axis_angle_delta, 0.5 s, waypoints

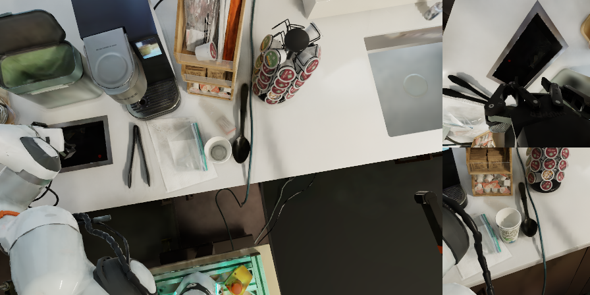R 610 320 99, 18 0 -98, 80 58 14, 66. Camera 355 -159 1028, 13 -3 -99, -20 -98 0

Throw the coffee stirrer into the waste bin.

position: -5.9 -1.2 5.2; rotation: 0.30 0.40 -0.87 1.2; gripper: 8.8
